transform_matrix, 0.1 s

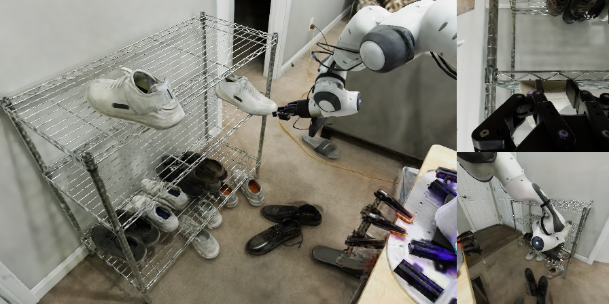R 692 -315 -123, 87 5 -49, -5 100 0, 35. Camera 200 664 647, 44 -58 -69, -78 -62 2
matrix: -0.492 -0.052 0.869 0.692 -0.022 0.999 0.047 -0.315 -0.870 0.004 -0.493 -0.123; gripper: 0.035

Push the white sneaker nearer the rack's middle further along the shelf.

matrix: -0.506 -0.053 0.861 0.714 -0.028 0.999 0.045 -0.316 -0.862 -0.002 -0.507 -0.135
